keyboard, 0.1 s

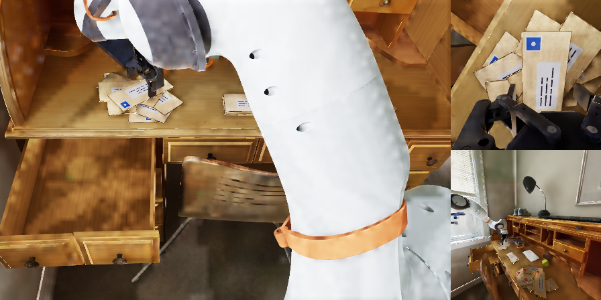R -139 674 763, -3 100 1, -69 -3 73, 87. Camera 713, 9 76 64, 99 -11 0

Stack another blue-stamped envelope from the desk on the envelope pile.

> f4
